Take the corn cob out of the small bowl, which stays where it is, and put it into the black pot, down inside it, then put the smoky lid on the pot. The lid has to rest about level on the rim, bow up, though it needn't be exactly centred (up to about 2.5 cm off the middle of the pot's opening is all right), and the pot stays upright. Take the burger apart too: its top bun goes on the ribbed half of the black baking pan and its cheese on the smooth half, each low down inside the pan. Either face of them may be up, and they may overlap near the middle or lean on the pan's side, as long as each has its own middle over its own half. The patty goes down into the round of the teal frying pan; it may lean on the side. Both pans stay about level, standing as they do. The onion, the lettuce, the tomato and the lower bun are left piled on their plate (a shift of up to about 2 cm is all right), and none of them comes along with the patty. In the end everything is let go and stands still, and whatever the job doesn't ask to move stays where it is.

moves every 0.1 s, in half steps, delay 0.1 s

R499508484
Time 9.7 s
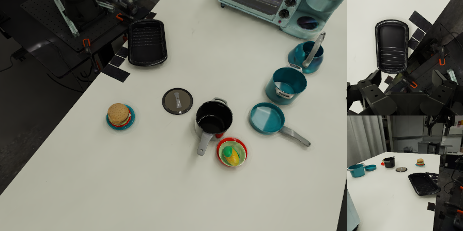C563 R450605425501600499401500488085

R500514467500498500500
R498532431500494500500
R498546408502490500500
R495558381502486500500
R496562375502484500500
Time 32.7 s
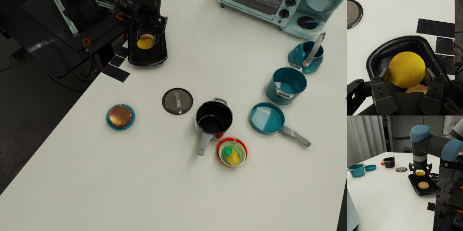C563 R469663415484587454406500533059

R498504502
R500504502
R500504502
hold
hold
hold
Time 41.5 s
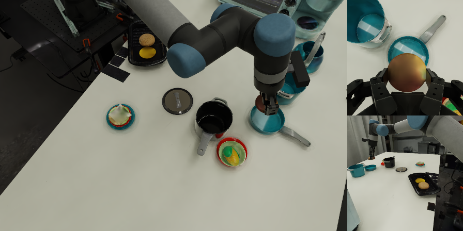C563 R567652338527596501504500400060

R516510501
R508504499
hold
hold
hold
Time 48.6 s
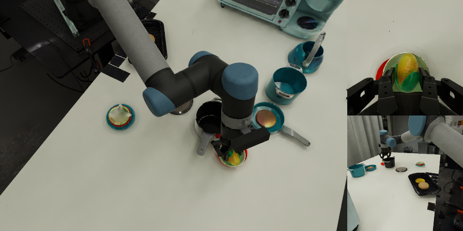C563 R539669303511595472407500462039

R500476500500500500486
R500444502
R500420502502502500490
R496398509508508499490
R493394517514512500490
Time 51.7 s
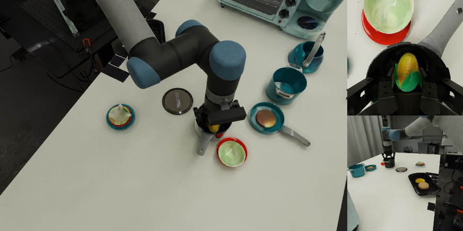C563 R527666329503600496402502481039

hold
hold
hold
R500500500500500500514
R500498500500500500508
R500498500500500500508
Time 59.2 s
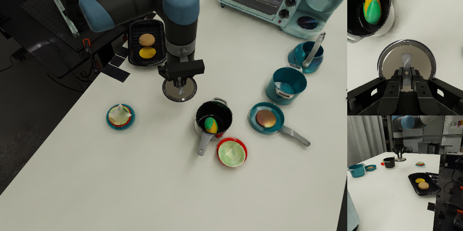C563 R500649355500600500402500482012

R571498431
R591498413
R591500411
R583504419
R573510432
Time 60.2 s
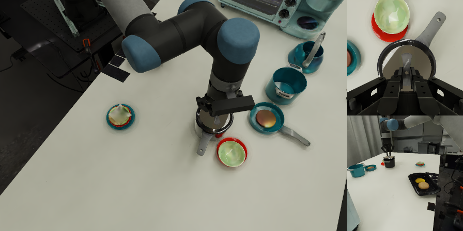C563 R526651329500600500402500482012

R500520502
R500516502
R500514502
R500512502
R500512502
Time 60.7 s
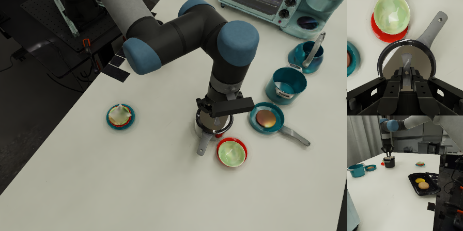C563 R526652329500600500402500482012

R500510502
R500506502
hold
hold
hold
R500500500500500500540
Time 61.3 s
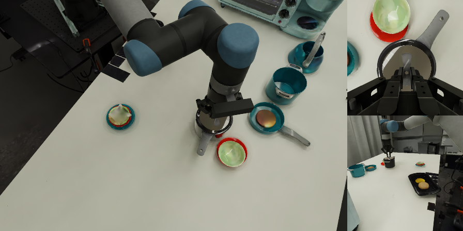C563 R526653329500600500402500482012

R500500500500500500540
R500486502500500500540
R500474502500500500540
R495446505500500500540
R490424508498500500536
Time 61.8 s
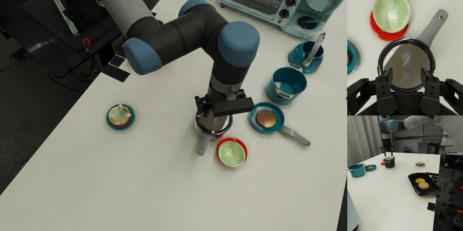C563 R526650330499600501402500482061

R485416514498500500524
R483424515498500498511
R488444512
R491456506
R494474501
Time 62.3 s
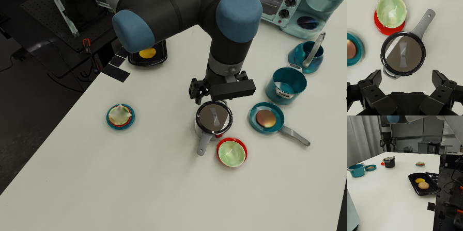C563 R523638333500600501402500482085

R496480499
R498486498
R498486498
R498486498
R498488498
R498490498
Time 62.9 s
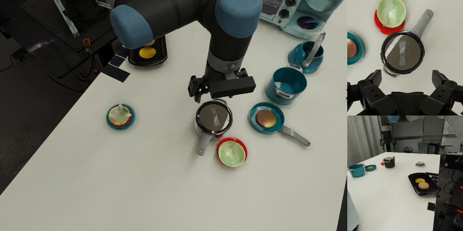C563 R523636333500600501402500482085

R498494498
hold
hold
hold
hold
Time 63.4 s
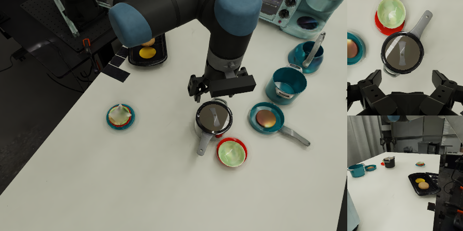C563 R523636333500600500402500482085

hold
hold
hold
hold
hold
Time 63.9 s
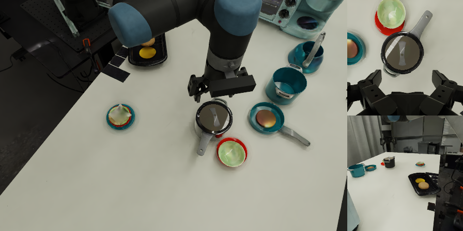C563 R523636333500600500402500482085

hold
hold
hold
hold
hold
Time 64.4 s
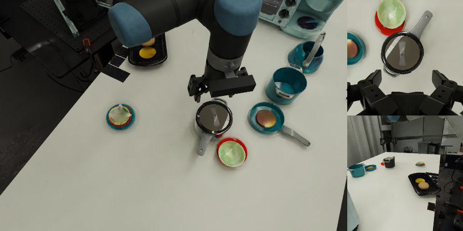C563 R523636333500600500402500482085

done
